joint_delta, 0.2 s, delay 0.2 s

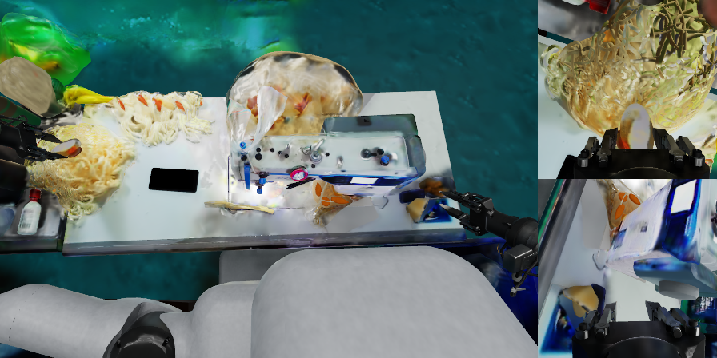R joints -135 48 108 123 1 38 -59, 264 -423 170, 57 36 -74, 71 24 66, 38. L joints 136 18 -91 -48 146 9 -85, 456 599 126, 11 -33 -94, 94 33 0, 46. Camera 106 29 945, 28 -1 -96, -4 -100 0

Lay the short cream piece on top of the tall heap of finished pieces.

R533526470533417565528499 L503533567549445537518491
